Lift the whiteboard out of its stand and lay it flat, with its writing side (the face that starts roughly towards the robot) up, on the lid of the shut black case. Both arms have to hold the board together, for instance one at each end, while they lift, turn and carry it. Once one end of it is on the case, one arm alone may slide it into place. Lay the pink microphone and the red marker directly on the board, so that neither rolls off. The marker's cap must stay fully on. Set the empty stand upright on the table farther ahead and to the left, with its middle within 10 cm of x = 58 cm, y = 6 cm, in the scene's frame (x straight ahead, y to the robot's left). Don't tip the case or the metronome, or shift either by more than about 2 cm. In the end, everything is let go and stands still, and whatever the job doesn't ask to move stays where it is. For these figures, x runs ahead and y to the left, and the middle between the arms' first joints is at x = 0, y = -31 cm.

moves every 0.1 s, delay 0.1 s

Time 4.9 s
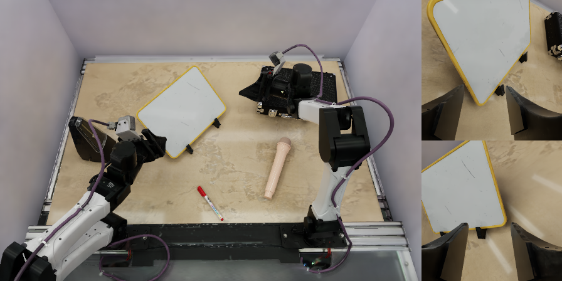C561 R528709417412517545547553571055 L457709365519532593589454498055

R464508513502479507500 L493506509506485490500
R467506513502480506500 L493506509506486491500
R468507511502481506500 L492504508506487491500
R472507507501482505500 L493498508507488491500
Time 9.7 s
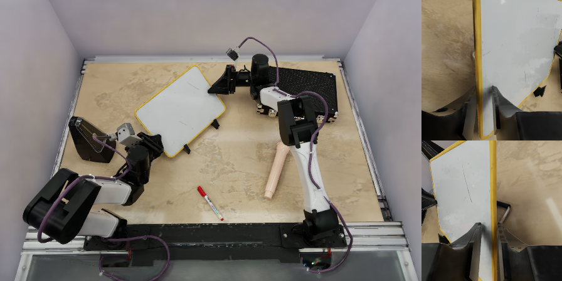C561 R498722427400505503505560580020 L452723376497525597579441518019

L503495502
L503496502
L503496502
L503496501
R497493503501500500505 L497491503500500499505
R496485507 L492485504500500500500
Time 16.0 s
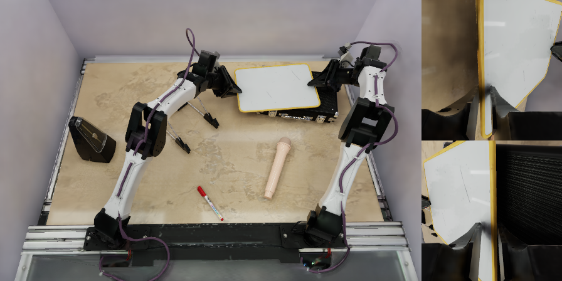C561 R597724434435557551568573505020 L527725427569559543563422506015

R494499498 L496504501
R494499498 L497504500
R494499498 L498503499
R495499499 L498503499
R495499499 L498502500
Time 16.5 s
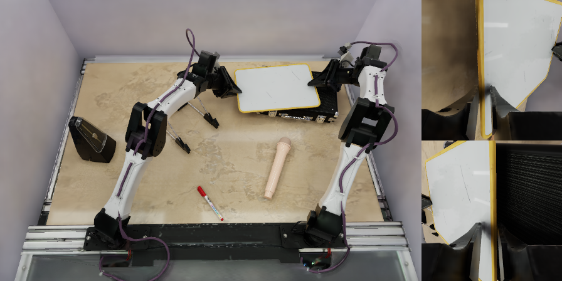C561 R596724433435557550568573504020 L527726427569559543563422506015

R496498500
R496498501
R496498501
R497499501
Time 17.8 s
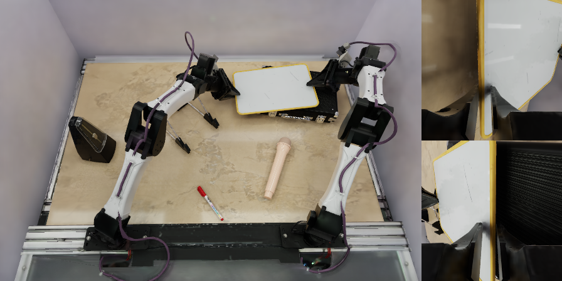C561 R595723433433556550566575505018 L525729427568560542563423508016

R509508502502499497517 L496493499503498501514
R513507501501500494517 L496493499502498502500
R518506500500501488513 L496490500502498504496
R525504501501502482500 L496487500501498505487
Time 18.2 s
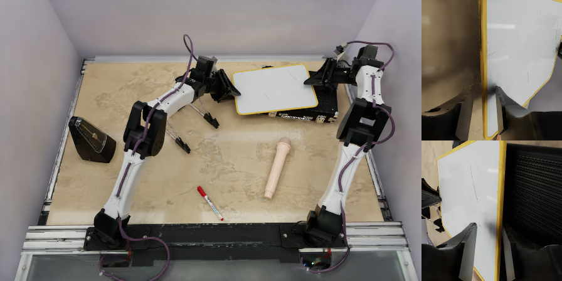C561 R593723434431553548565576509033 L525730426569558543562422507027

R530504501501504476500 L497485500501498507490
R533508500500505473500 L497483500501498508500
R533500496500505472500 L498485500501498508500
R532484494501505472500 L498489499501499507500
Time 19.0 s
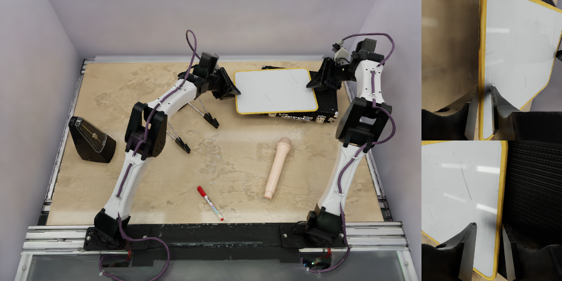C561 R596721429448572546583555508033 L526727427564562546566426508017

R510468480504509483500 L526490508518486502500
R503484475501509484531 L531485510521483502500
R496490473500510485531 L536478512524481500500
R494494472500511485522 L538475510525480499507
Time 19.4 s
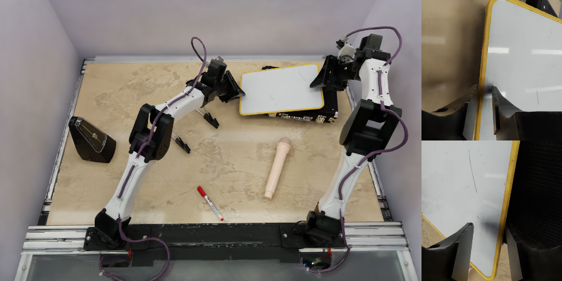C561 R596713421458576549589545506053 L531730429556558559569428506019

R495493472501512485500 L538477509525480498500
R491493474502511485500 L536479507522484496500
R488495475503510486500 L536480505520488494500
R487499475502510486500 L528479503515493495514
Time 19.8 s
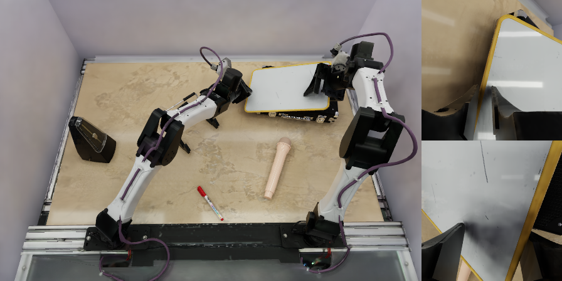C561 R592712411471581550594535498065 L537729432540548578572431506018

R486506472500509487500 L525476498511498497512
R488512471499509487500 L521475494508502503509
R492515470499510486500 L517476493506503508500
R494517469498510485500 L515474492506504512500
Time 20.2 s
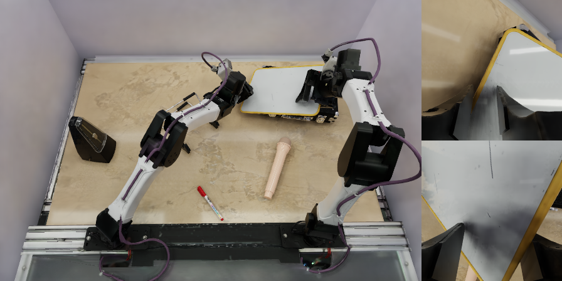C561 R584711402479583552596528494066 L536729434532544584575434507031

R495517469498510485500 L513476490505505515500
R498516471499511484500 L510474488504505517500
R507510475502514483500 L495480492501502522500
R513503480505516483500 L473486489495495522516
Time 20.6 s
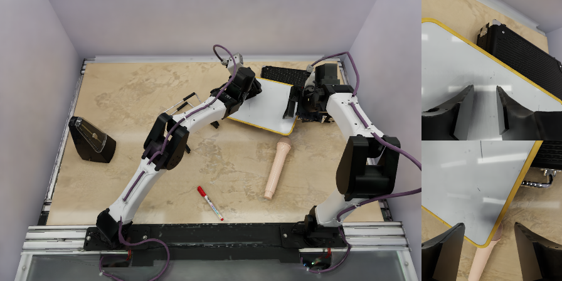C561 R573718390484588545598521494065 L544720431535542584579439497031

R513501483506517483500 L456489486491488521516
R516501489506516485500 L453500481489487519512
R517503490506516485500 L450495473488485516500
R518504491506515486500 L449486469490484513500
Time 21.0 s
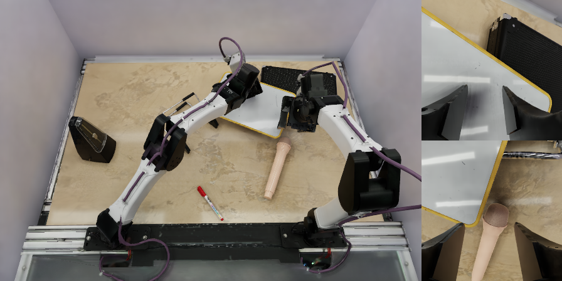C561 R568719382492589546599513490065 L538719427526552581587452503046

R516504489506515486500 L446482466490482512500
R519500494506514488500 L457483474493485510500
R519500495506514488500 L457488472493485510500
R519501494506514487500 L454496469492485511500
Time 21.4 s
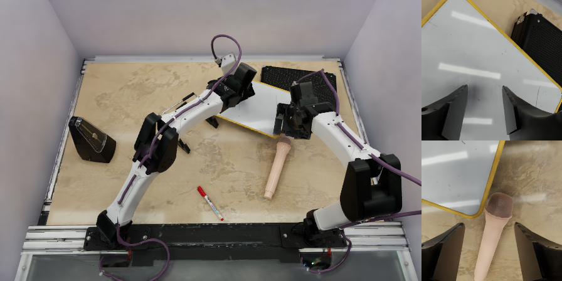C561 R565721377498589545599508487065 L529715420514561578589458517046

R516505488505514486500 L447502463489484513500
R517503491505513487500 L453497470492486512500
R518503491505514487500 L453493470493485511500
R520503490505515487500 L451494468493485512500
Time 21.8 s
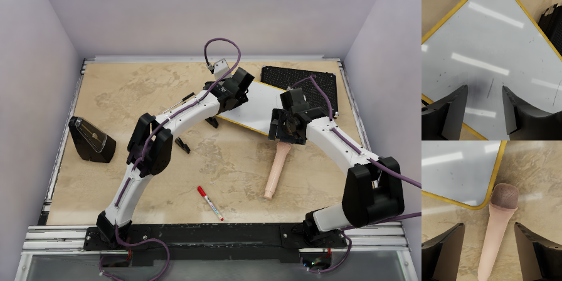C561 R562723373503589545599504485065 L520717411504569573589465529046

R518506485504515486500 L446498462491484513500
R519504487504514487500 L452497468493486512500
R520504488505514486500 L451498467493486512500
R520504489505514486500 L449500466493486513500
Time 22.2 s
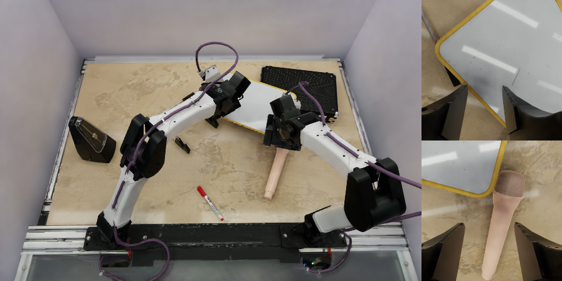C561 R559725368508589545598500482065 L512718403494575566587472540046

R518506486505514485500 L445502462492485514500
R520504489505513486500 L451500468494487513500
R521505490505514486500 L451500468494487513500
R522505490505514486500 L450502466494487514500
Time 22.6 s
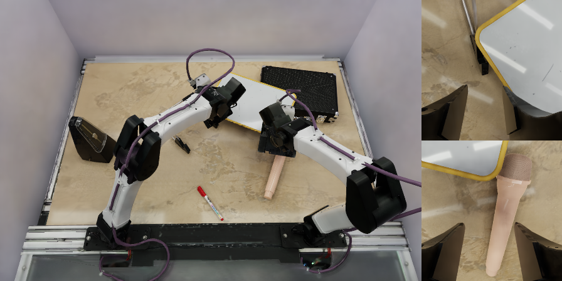C561 R556727363513589543598495480065 L503721394484580558584479551046

R520507488505514485500 L445505462493486515500
R521507490505513486500 L451502468494488514500
R523507492505512486500 L451504469494489514500
R525508495505512486500 L454505471495489513500
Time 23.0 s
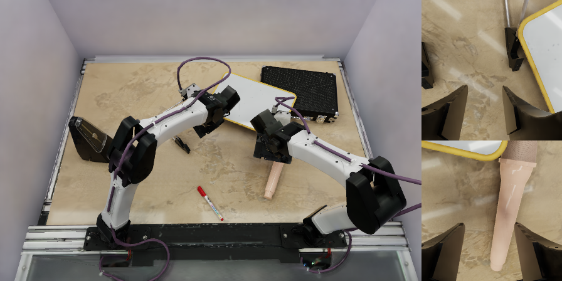C561 R553728358517589543597492477065 L495724386475583550579487560046

R525508496504511485500 L453507471495490513500
R525507497504511485500 L456505473495491513500
R526506499505510486500 L461502477496492512500
R526503501506510487500 L465500481497493511500
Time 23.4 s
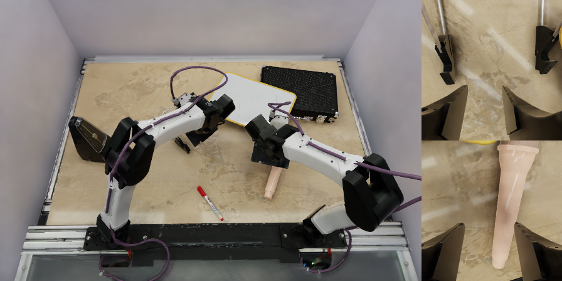C561 R552730355521589541596489474065 L489729379469585543574494566046

R526502503506509487500 L467499483497494511500
R526502503506508487500 L468499485497495511500
R526502503506507487500 L469497486498496511500
R526502504506507488500 L469498486497496511500
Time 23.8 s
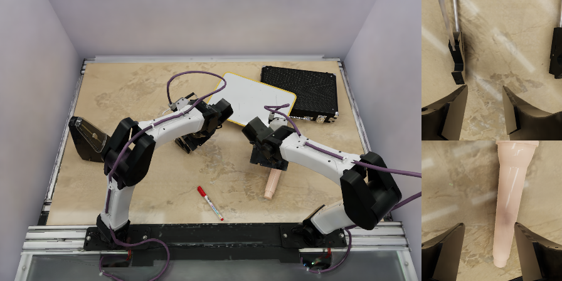C561 R552731354523589540595488472065 L486731376466585540572496570046

R526502504506507488500 L470497486497497510500
R527502504506507487500 L470496487498497510500
R527502504506507487500 L471495488498497510500
R527502504506507487500 L474493491498497509500
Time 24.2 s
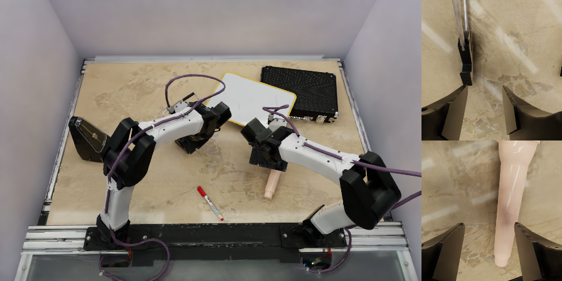C561 R551731353524588540595488471065 L484733374464585538570498571046

R528501505506507488500 L476492493499498509500
R528501506506506488500 L476492493499498509500
R528501506506506488500 L476492493499498509500
R526499507506506489500 L476492493499498509500
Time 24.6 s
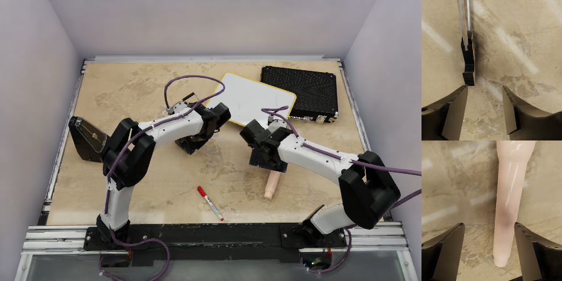C561 R552732353526588540594486470065 L484734374463585538570498572046

R520496508506505491500 L477492494499499509500
R516495509506504493500 L481493495499499508500
R512496507504502494500 L486496496499500507500
R508497505503501496500 L491499496498500505500
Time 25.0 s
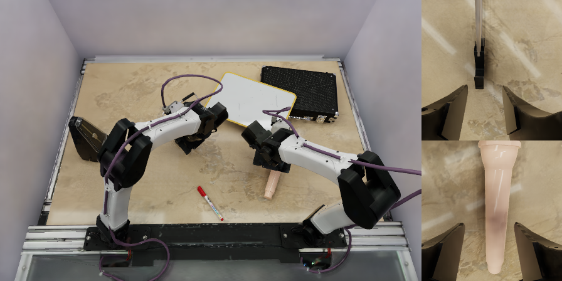C561 R556732354532585542592481466065 L480731373459583537569501573046

R504498503502500497500 L496501498499500503500
hold
L501502500
L502502501
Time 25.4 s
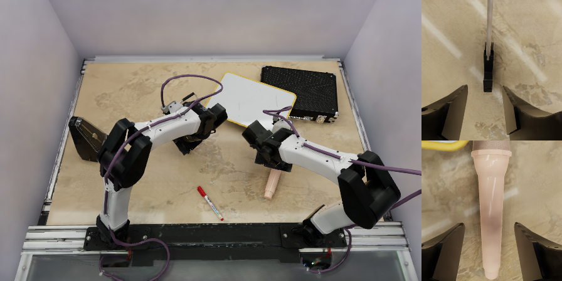C561 R558731355536583543591479465065 L477731372456582536568505573046

R498501499 L503502501
R498501499 L503502501
L502502501
L502502501
L502502501
L503502501
L502502501
L502502501
L502502501
L502502501
L502502500
L502501500
L502501500
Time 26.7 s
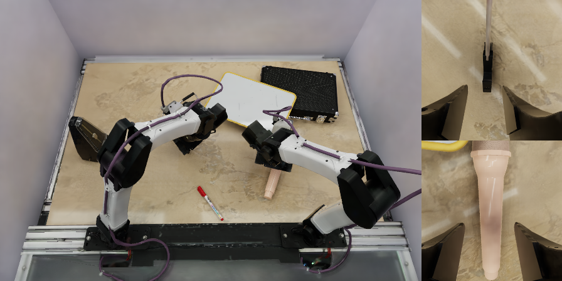C561 R558732355536583543591479465065 L478731372456582537568505573046

hold
hold
hold
hold
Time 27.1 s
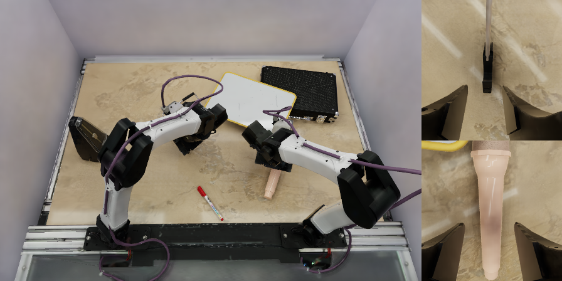C561 R558732355536583543591479465065 L477732372455582536568505573046

hold
R501495502501500502500 L503492503501505497500
R501489504503501504500 L504486506501509495500
R503482508506501508500 L507475514503515491500
R505475512510502512500 L508465520504520488500
R507473516513502514481 L509458528504523486500
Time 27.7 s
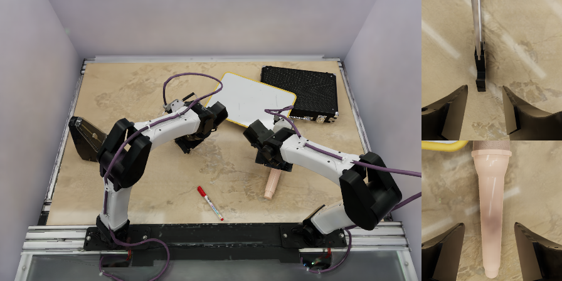C561 R558730355533584544592482464065 L480730375461583540573502568046

R506476519514502515481 L511459532504525486500
R502484516510500511487 L510472523502521490500
R500488518510499511500 L515473528503521489500
R500489519511499512500 L519468532504522487500
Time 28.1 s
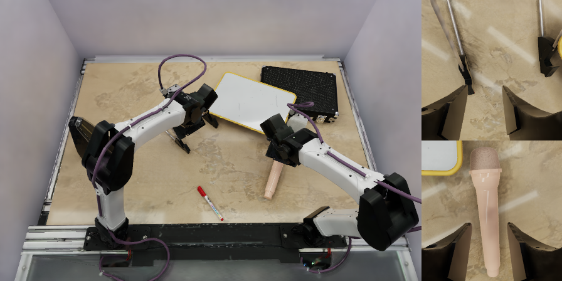C561 R562724358526583550591497459046 L480722382477586546583493555046

R501489518511499511500 L518467532505519487500
R502487521513500512500 L518467538505519486500
R500486524514499513500 L518472538504521486500
R499488522513499512500 L518479533503519488500
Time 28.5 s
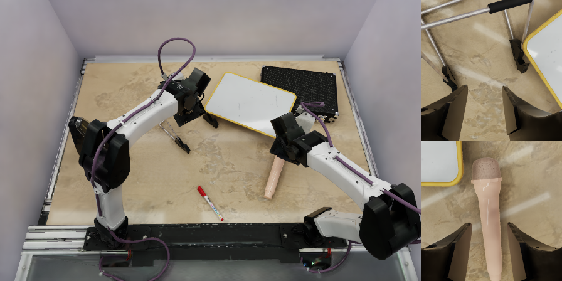C561 R564724361519582554590507458046 L484714391494586551589482542046

R500488523514499513500 L518483537503520487500
R499487525515499514500 L519486538502521486500
R499487524514498512500 L519486535503520487500
R500486526515499513500 L519485539504520485500
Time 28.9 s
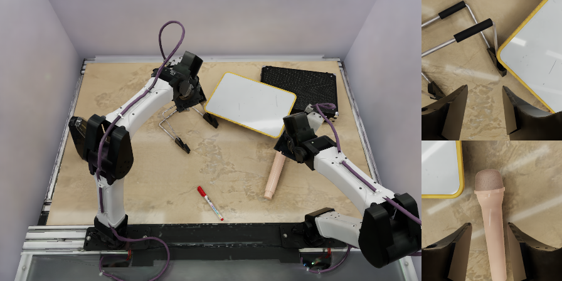C561 R566724364512580559588519456046 L487710402510586551591472530046

R498485528517498513500 L519485539504522484500
R497486525516498512500 L519486533504519486500
R499485527517499513500 L517490534504520484500
R498483530518498514500 L516494533503521483500
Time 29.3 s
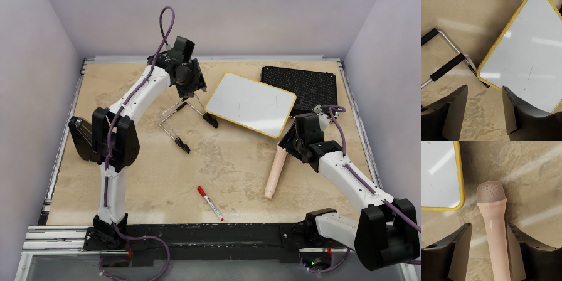C561 R568725368506577564585530456046 L490708414527582550590460517046

R500484532520499515500 L519496537504523479500
R500484534521499516500 L517501537504524478500
R497484535522499516500 L516508529503524477500
R496483537522499517500 L518509525504524475500
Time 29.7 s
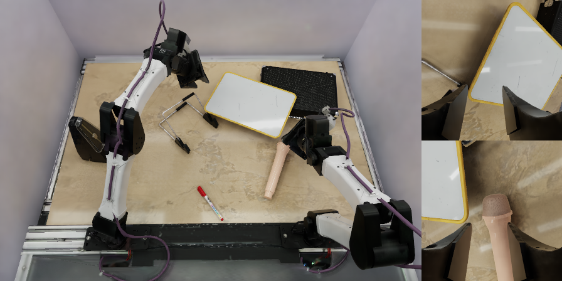C561 R570726373498571571579544458046 L493710426547576545584446504046

R495482537522499517500 L519511517506523474500
R495480537522500518500 L520511514508522472500
R494477532520499514500 L517501509509518478500
R494476529519499512500 L516502505509516479500
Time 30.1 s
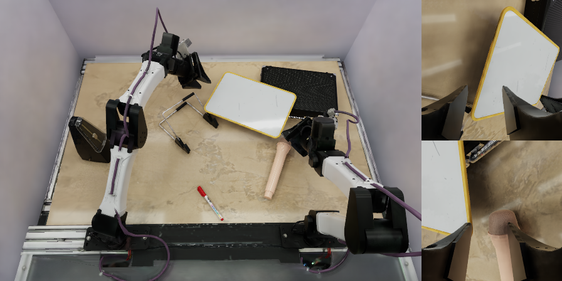C561 R571728379491563577571559460046 L495719432567565536571430494046

R494474526518499509500 L514506501509514482500
R496477524516499508500 L513508499508513483500
R497480520514500507500 L509509500507511484500
R498481517513500506500 L507502502507509486500
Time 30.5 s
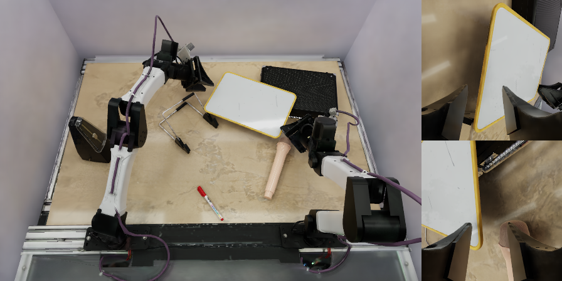C561 R569727383486556582566567465046 L499723432578555531561422486046

R498481515512500505500 L505500501507507488500
R499481515511500505500 L504501499506507489500
R499482515511500504500 L504502497505507490500
R499483514511500504500 L504501496505506490500
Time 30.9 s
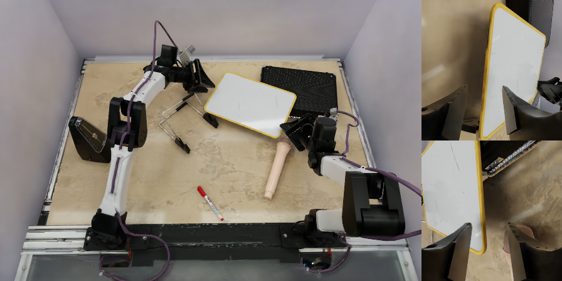C561 R569727385485553584563570467046 L500726432582548530554418482046

R499483513511500504500 L503502496504506490500
R499483511510499503500 L502503496503505491500
R500482511509499503500 L501497498504505492500
R500482510509499502500 L500494499504505494500
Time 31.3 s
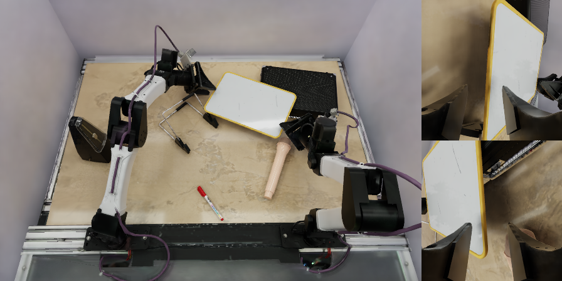C561 R569727386484551585561572468046 L502728431585544529550416481046

R500483509508499502500 L499496498504505495500
R499484509508499501500 L498497497503504495500
R499488507506500500500 L498497498503504496500
R499491505504500500500 L498498498502503496500
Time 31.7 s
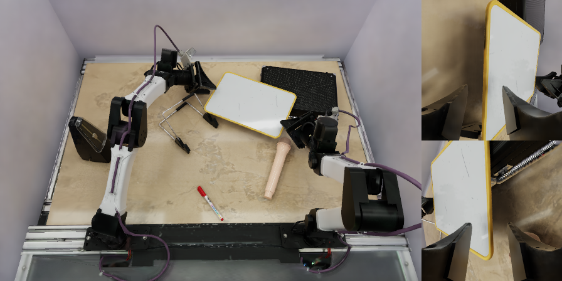C561 R569724388483547587560575472046 L502727431586542528548415479046

R500495503 L499497498502503497500
R500497501 L500498498502502498500
L501500498
hold
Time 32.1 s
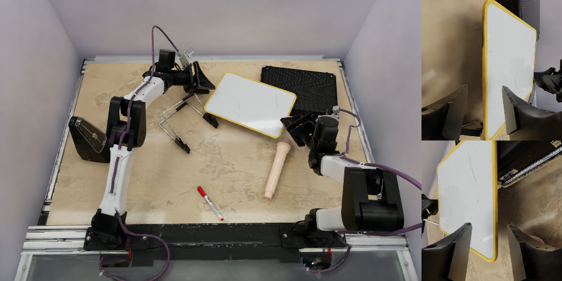C561 R569723389483544588560576474046 L501727431588538527544414476046

hold
hold
R500504507 L508500503
R498507513 L513501506
R498510517501500500500 L517502508
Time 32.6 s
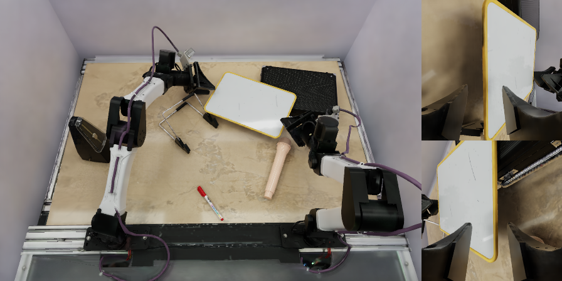C561 R569724389483545588560576473046 L501727431589538527544414476046

R496507519 L517502509501499501500
R496500519504500500500 L517502505
R496495519505500500500 L515501504499498502500
R497494518505500499500 L512500506499497502500
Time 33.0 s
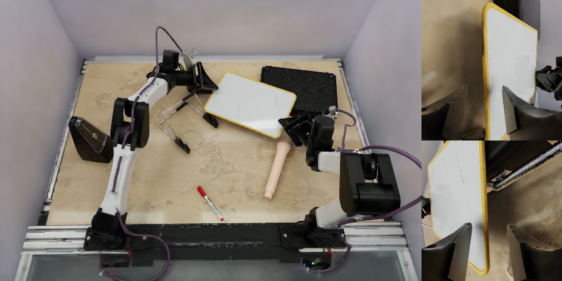C561 R568728392482547587559575472046 L505728432589537526543414474046

R498496515503500499500 L509500507499497502500
R497498514 L509501506498497502500
R497499514 L510503506498497502500
R497499512502500499464 L509502505498497502463
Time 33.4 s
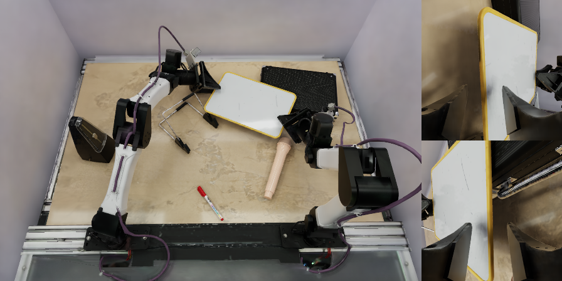C561 R568728395482545587559576473046 L506728434589537526543414473046

R498499509502500500464 L508502503498497502463
R498497507502500500474 L506500503498497502473
R500502504500500499491 L504502503499497502494
R500502504500500498491 L504501503499497502494
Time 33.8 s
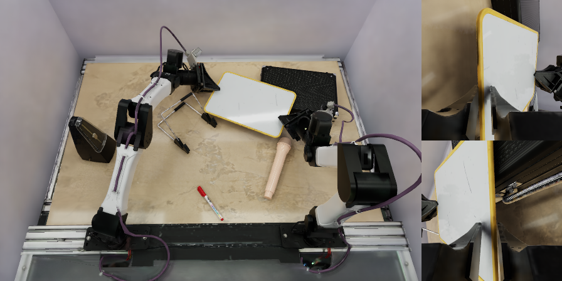C561 R567727397481543588558577474020 L508729434589537526543414474015

R500501504500500498491 L504500504499497502494
R500501503 L504500503500497502490
R500501503 L504500503
R500502501 L504500501
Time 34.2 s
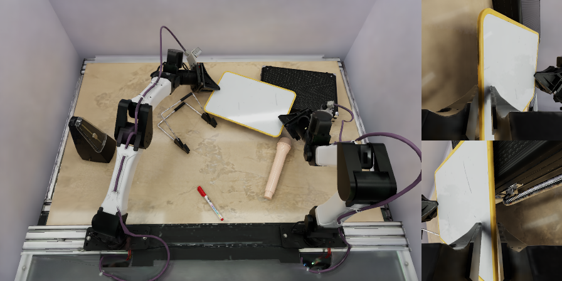C561 R567727397481543588558577475020 L508729434589537527544414475015

L504500500
L504499500
L504500499
L503499499
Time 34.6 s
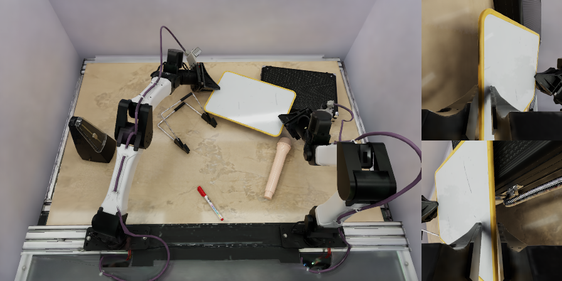C561 R567727398482543588558577475020 L508729435588538528545414476015

L503499498
R499502499 L503499498
R500502499 L503499498
R500502499 L503499498
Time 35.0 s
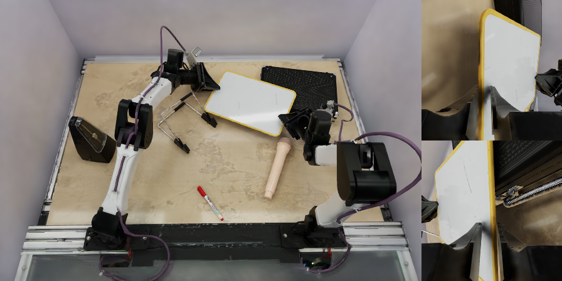C561 R567727398482543589559577475020 L508729435588538528545414476015

R501494499500500500504 L500493499
R502486498 L498486501500500500490
R508477501 L503477502
R514467504500499500500 L509467504500499499490
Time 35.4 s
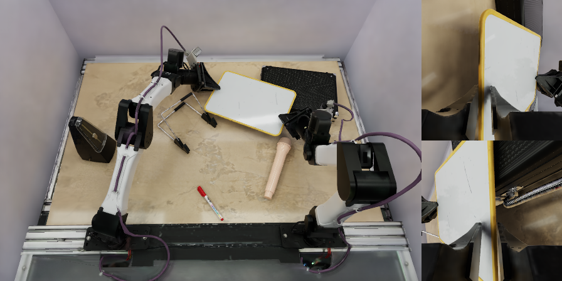C561 R568727398483544588559576474020 L508729435587540529546414477015

R523465513501493500500 L513465505501495498490
R530470519500488500490 L515472501500491498490
R524482515499487501490 L511484498498492498490
R523486518499486502504 L510482498500491498490
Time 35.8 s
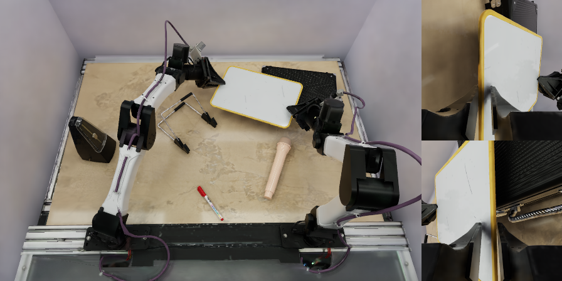C561 R575720403481545587561575474019 L513724436585542533549414483016

R522485520501484502500 L510472503504490497490
R518483519502486502500 L506467505506491496490
R520482522504484503500 L510464507507490496490
R522483523503484503500 L513466507507490496490
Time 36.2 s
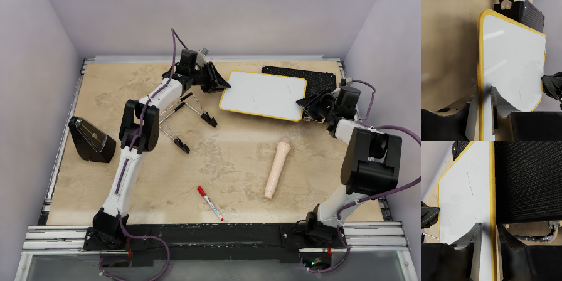C561 R584720409473549583564574477019 L518727435580545540552415493016

R519486520503486503500 L509469507507492496490
R519489521502485503500 L510472506506491497490
R520490519501485503500 L510474505506491497490
R517489519501486503500 L508473506506492497490
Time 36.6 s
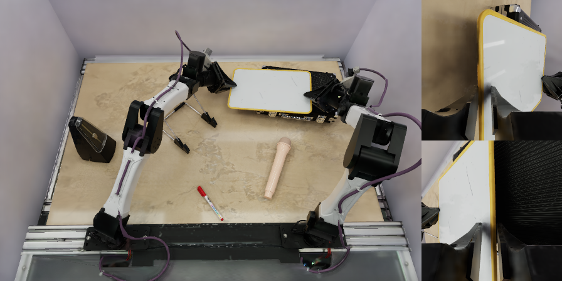C561 R591719418464549579566573484019 L523726436575545548553415499016

R516492516502487503500 L508475506506493497490
R513494511502489503500 L507477506506495497490
R512494510502490503500 L506478506506496497490
R510495508502491503500 L504480507506497496490
